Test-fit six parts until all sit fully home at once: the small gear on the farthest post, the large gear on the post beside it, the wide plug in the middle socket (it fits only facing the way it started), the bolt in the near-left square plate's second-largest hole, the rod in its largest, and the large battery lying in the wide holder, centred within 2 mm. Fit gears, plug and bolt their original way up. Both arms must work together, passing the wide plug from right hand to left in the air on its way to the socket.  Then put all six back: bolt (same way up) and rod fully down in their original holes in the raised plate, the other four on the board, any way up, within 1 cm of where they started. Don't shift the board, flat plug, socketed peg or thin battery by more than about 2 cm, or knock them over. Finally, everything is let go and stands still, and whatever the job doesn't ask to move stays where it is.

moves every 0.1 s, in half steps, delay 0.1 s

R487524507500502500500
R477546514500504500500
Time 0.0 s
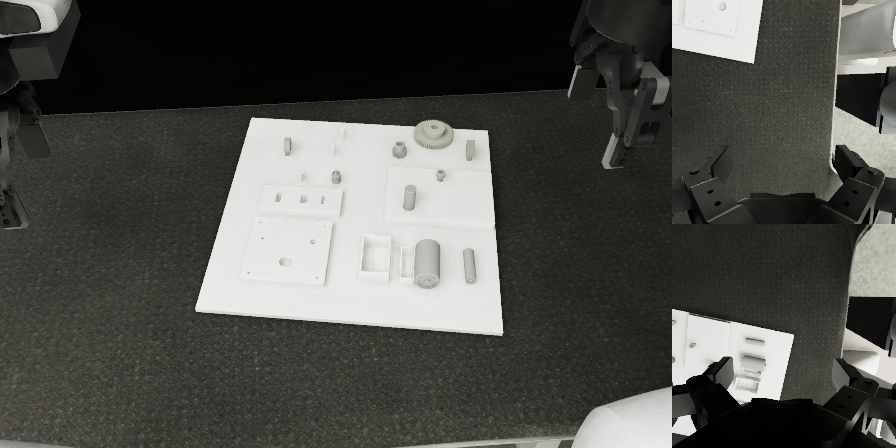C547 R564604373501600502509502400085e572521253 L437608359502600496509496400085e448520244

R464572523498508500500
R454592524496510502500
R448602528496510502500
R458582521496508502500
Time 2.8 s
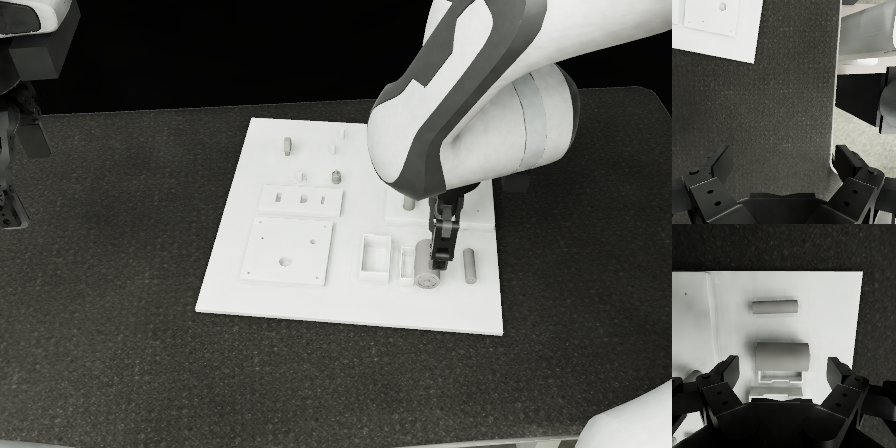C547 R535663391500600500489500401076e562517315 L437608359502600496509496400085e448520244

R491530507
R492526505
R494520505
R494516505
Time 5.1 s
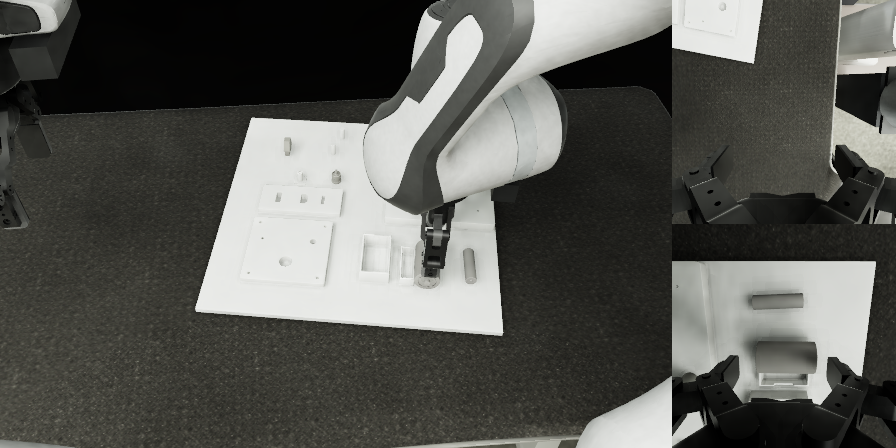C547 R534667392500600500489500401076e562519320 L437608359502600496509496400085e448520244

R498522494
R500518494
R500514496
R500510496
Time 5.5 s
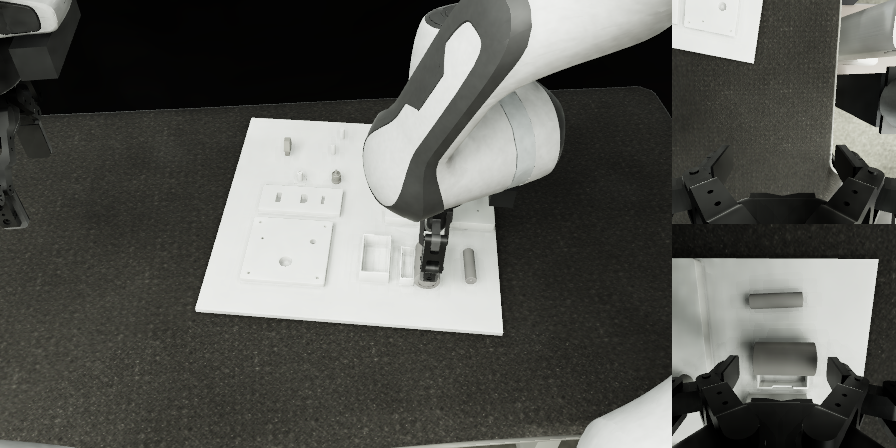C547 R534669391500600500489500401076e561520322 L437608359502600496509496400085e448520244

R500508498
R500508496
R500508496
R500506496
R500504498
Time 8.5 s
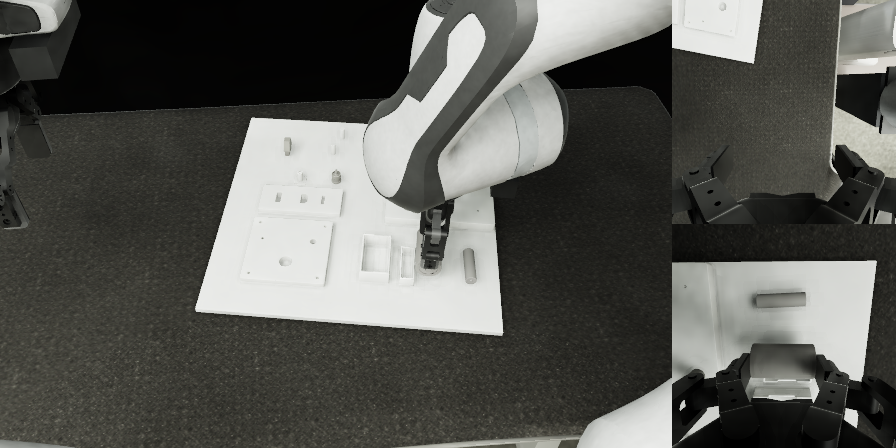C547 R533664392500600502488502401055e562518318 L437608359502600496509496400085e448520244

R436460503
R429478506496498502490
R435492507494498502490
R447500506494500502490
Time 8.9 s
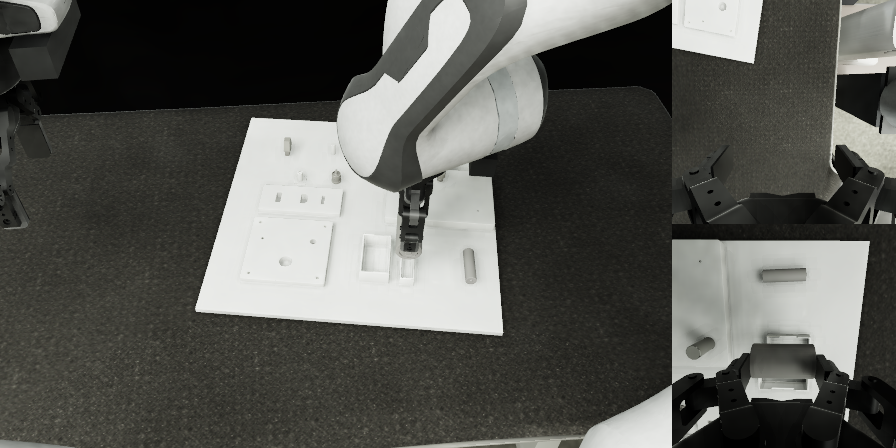C547 R526658393500600503490503401055e561517314 L437608359502600496509496400085e448520244

R459512507492502499490
R469520508492502499490
R475524506492500499490
R479526506494500500490
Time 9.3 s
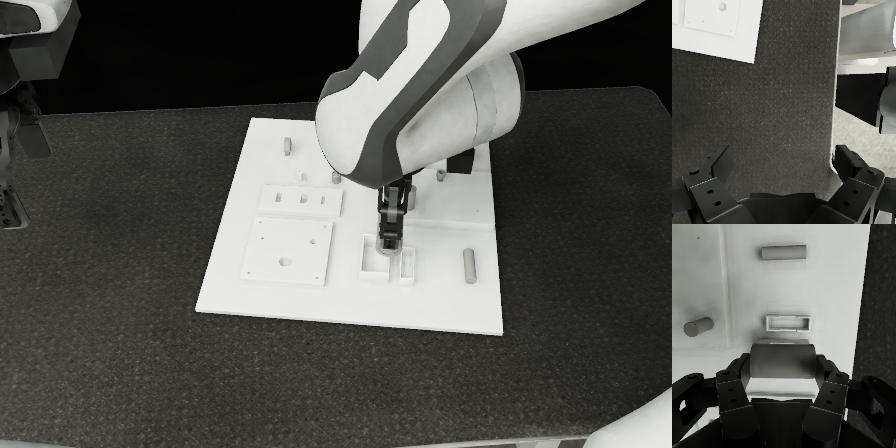C547 R521658394500600502490502401055e559517315 L437608359502600496509496400085e448520244

R479524506
R477524508
R477522510
R481518511
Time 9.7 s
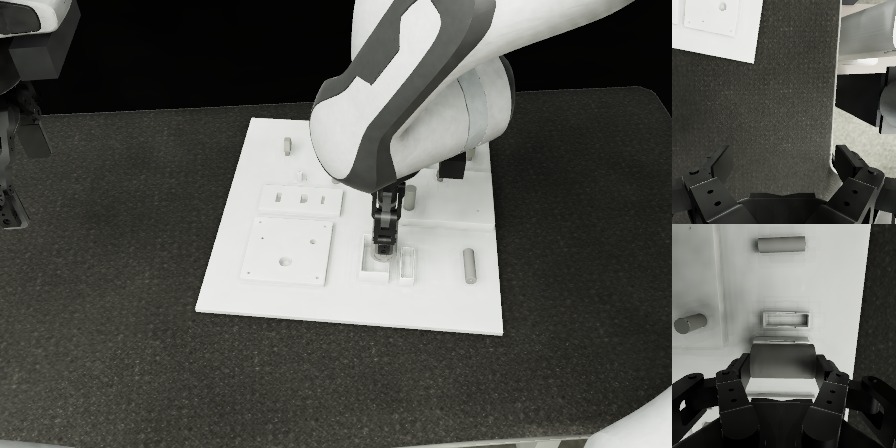C547 R519660393500600501490501401055e559518318 L437608359502600496509496400085e448520244

R485514511
R487510509
R489510509
R489508507
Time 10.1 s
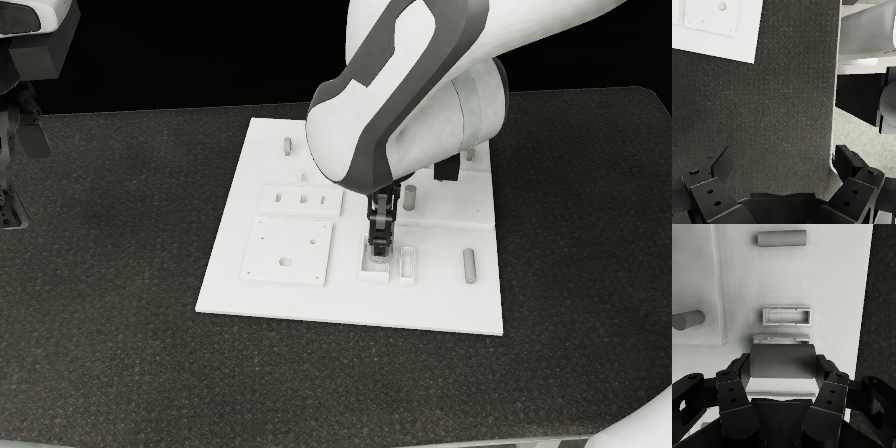C547 R518661394500600500490500401055e558519319 L437608359502600496509496400085e448520244

R494506505
R498504504
hold
hold
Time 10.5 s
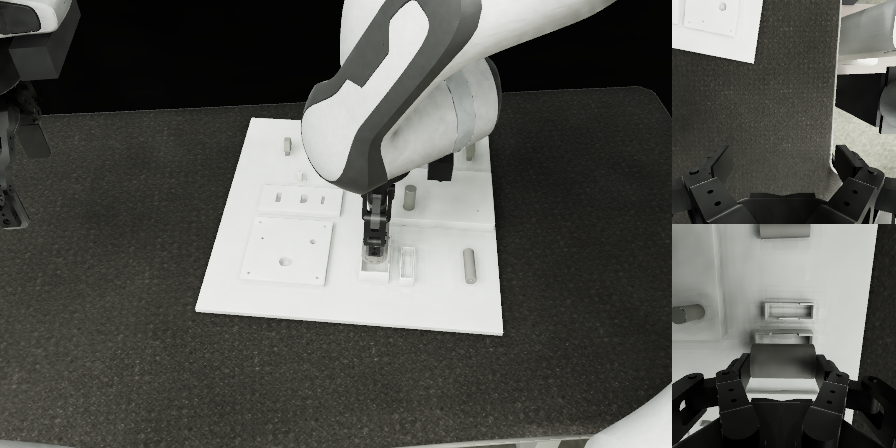C547 R517662395500600500490500401055e558520321 L437608359502600496509496400085e448520244

hold
hold
hold
hold
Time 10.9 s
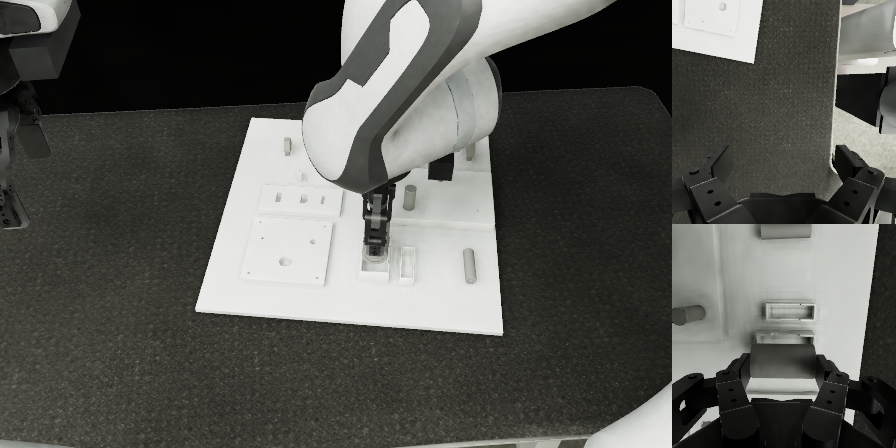C547 R517662395500600500490500401055e558520321 L437608359502600496509496400085e448520244

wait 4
R500500496
R502504496
R502506496
R502510496
R502512496
R502514496
R502516496
R502516496
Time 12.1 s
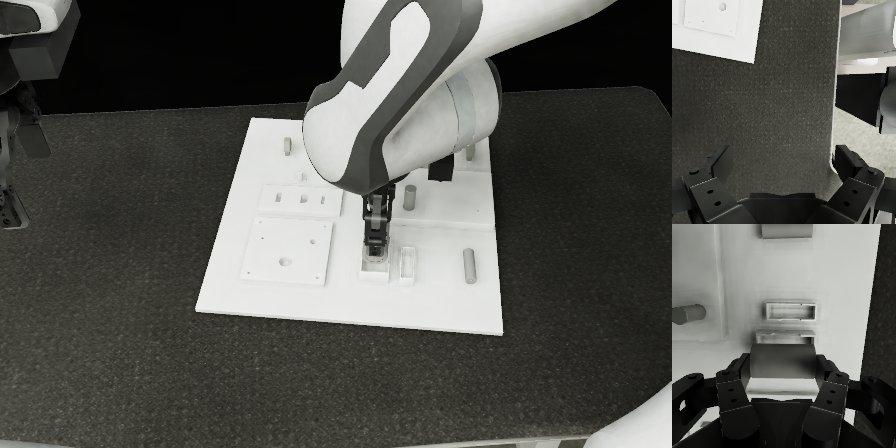C547 R517663395500600500490500400055e558520322 L437608359502600496509496400085e448520244

R502516496
R502516496
R502516496
R504514496
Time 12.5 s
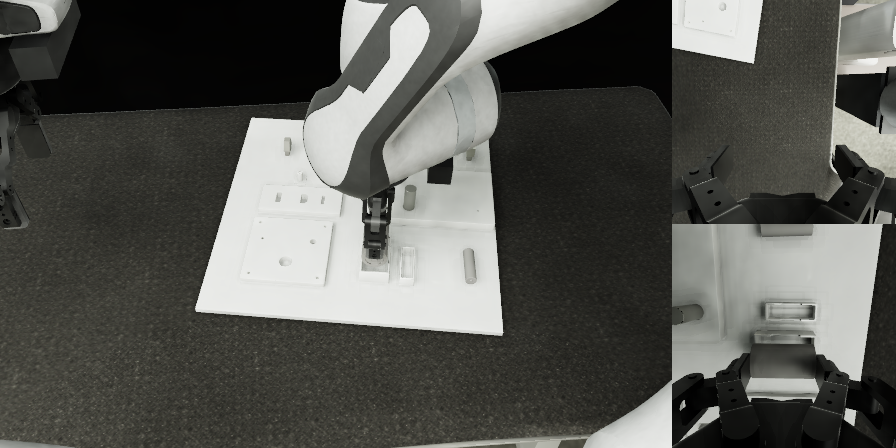C547 R517664395500600500490500400055e558521322 L437608359502600496509496400085e448520244

R504514496
R504514496
R504512496
R504512496
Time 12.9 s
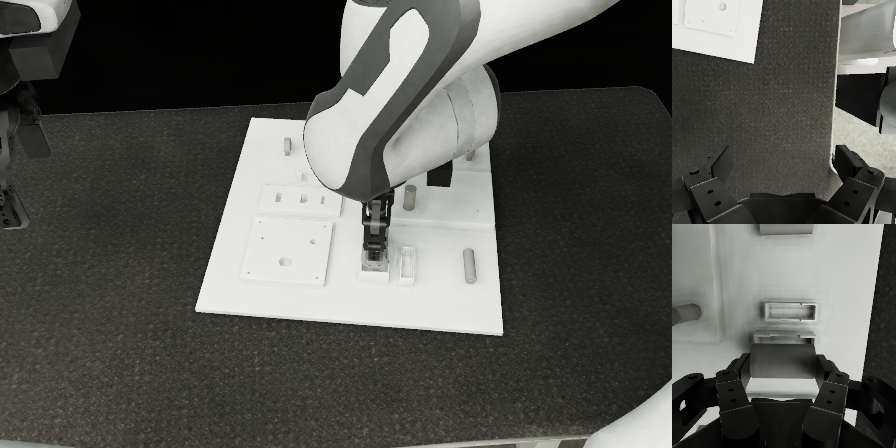C547 R517665395500600500490500400055e557521323 L437608359502600496509496400085e448520244

R504510498
R504510498
R504508498
R504506498
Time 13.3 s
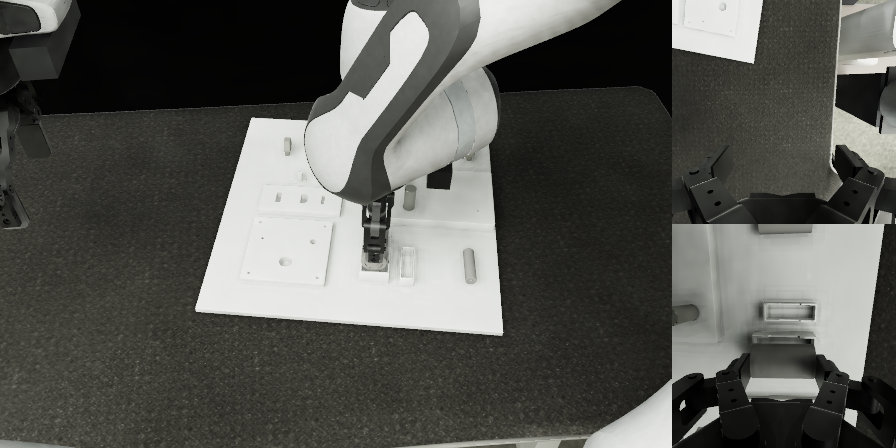C547 R517666395500600500490500400055e557521324 L437608359502600496509496400085e448520244

hold
hold
hold
hold
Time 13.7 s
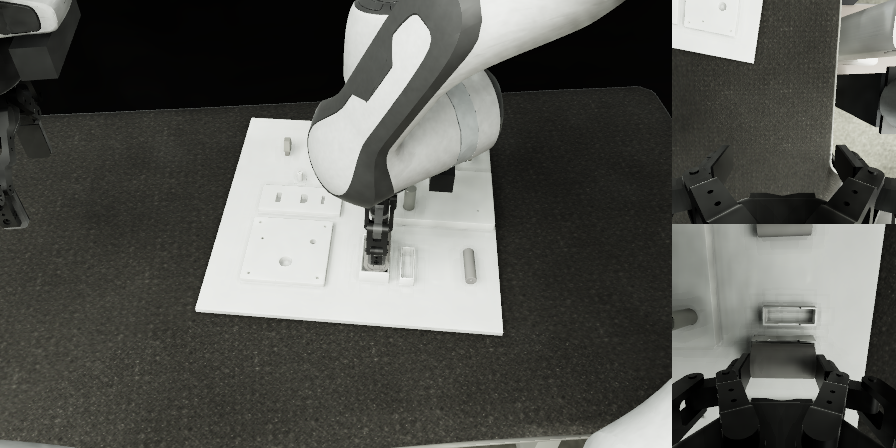C547 R517666395500600500490500401055e557521324 L437608359502600496509496400085e448520244

hold
hold
R500500502
R500502506
R500504506
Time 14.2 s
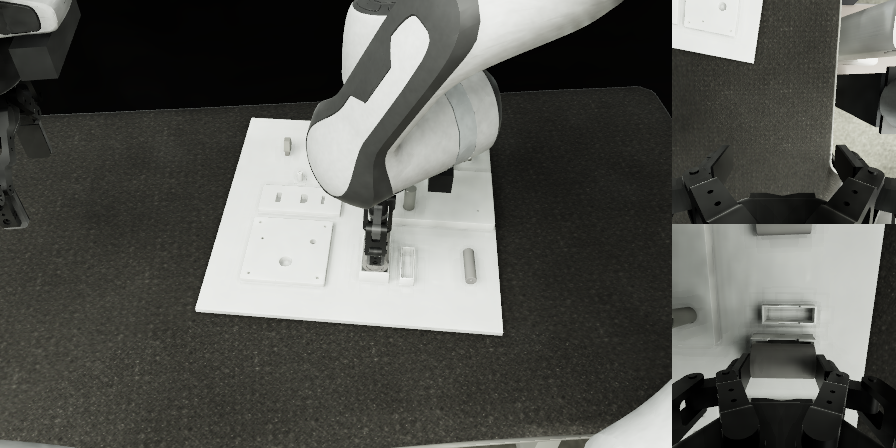C547 R517666394500600500490500401054e557521324 L437608359502600496509496400085e448520244

R500506506
R498508506
R498510506
R498510504
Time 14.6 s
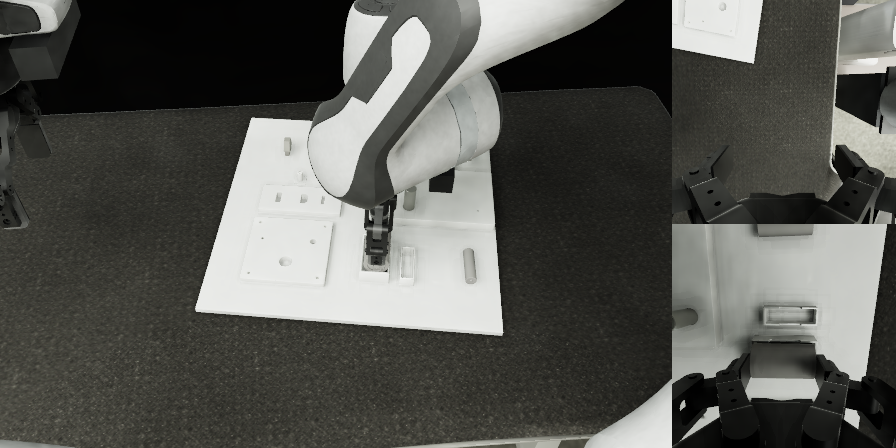C547 R517667395500600500490500401054e557522324 L437608359502600496509496400085e448520244

R498512504
R498512504
R498512504
R498512504
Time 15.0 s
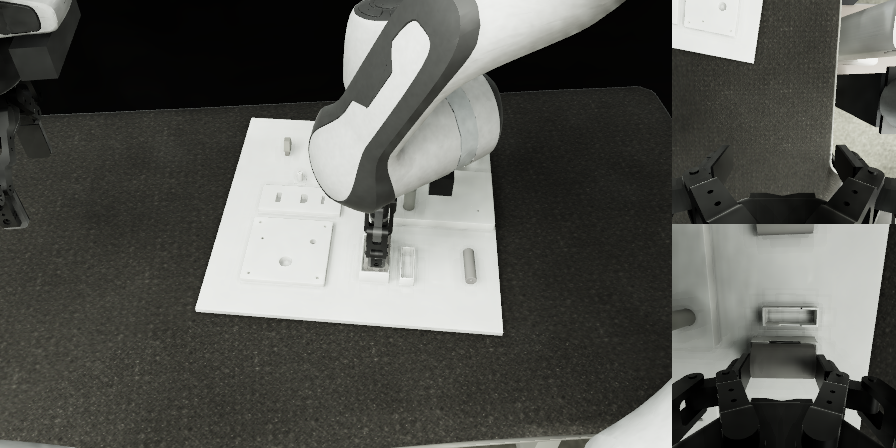C547 R517668395500600500490500401054e557522325 L437608359502600496509496400085e448520244

R498512504
R498512504
R500512502
R500512504
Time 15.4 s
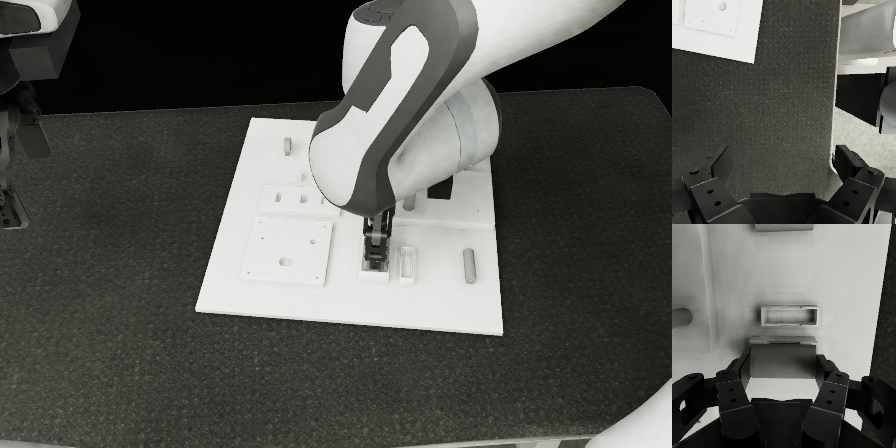C547 R517669394500600501490501401054e557522326 L437608359502600496509496400085e448520244

R500512504
R500510504
R500508504
R500506504
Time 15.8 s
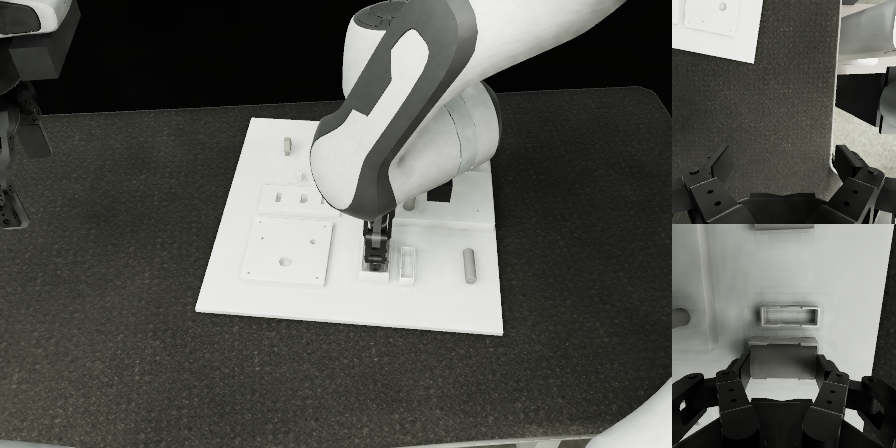C547 R517670394500600501490501401054e556523327 L437608359502600496509496400085e448520244

R500504504
R500504504
R500504504
hold
hold
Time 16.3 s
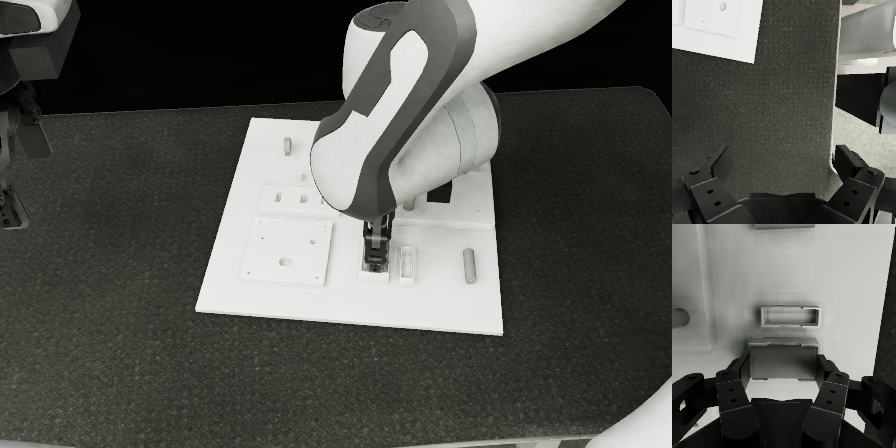C547 R517670395500600501490501401054e556523327 L437608359502600496509496400085e448520244

hold
R500500500
R500498500
R500498500498500500518
R500498500498500500518
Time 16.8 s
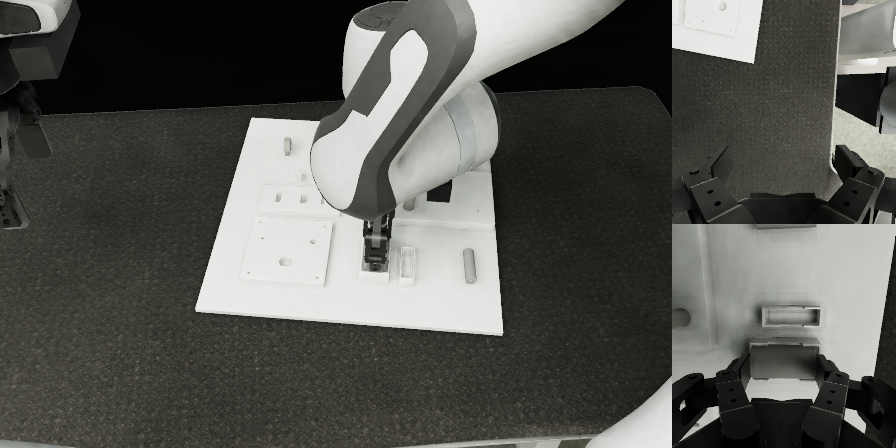C547 R517670395500600500490500401054e556523327 L437608359502600496509496400085e448520244

R500498500498500500518
R500496500498500500512
R500494498
R502494496
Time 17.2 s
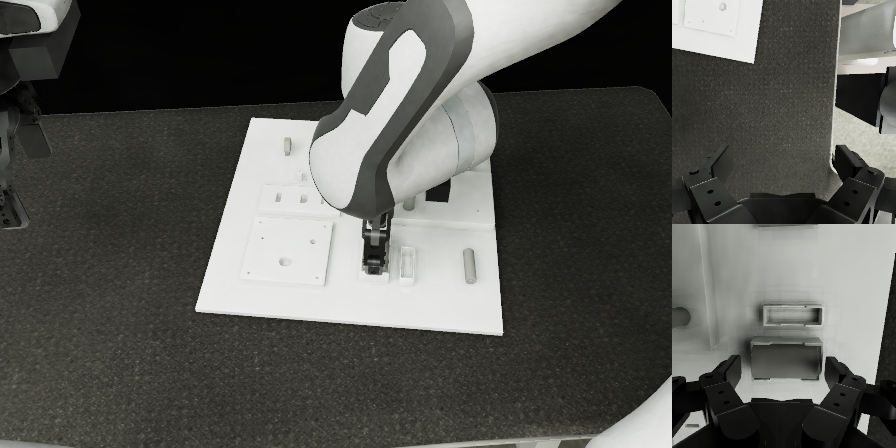C547 R517671395500600500490500401073e556524328 L437608359502600496509496400085e448520244

R502494496
R502494496
R500494496
R500494498
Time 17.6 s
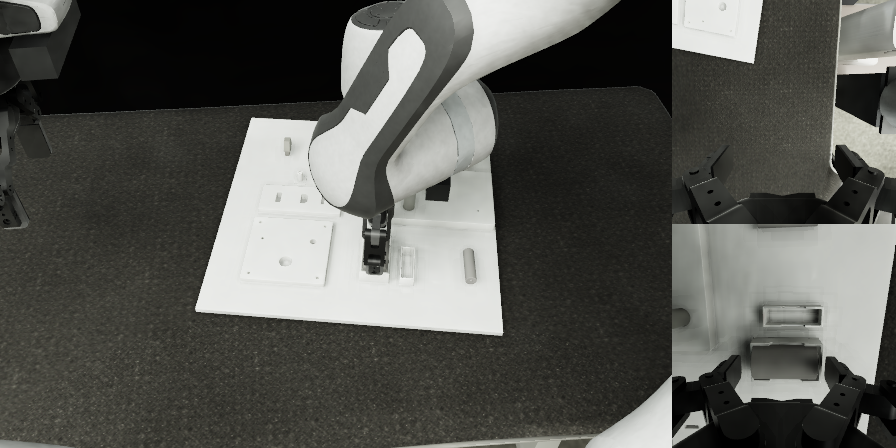C547 R517671395500600500490500401073e556524328 L437608359502600496509496400085e448520244

R500494498
R500494498
R500484496
R498476496
R498466496
R498460496
R502448498
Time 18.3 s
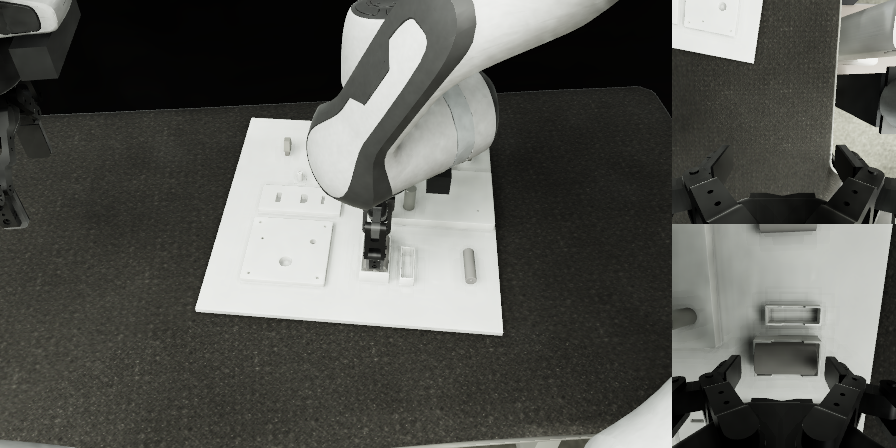C547 R517667396501600499489500401073e557522325 L437608359502600496509496400085e448520244

R504438502
R513432515502486500495
R520432528502474500495
R523452538500464502490
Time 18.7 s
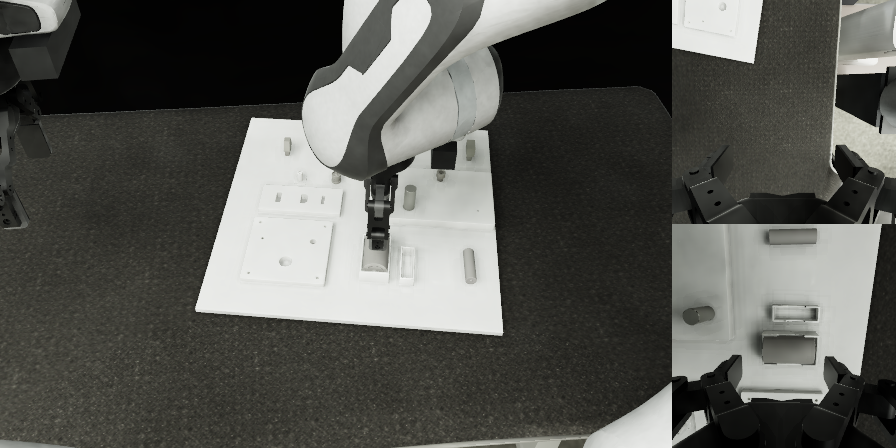C547 R518657398501600500495500400067e559519320 L437608359502600496509496400085e448520244

R523474542500458502494
R523494542498454502489
R519508542498452502494
R517514543498452502489
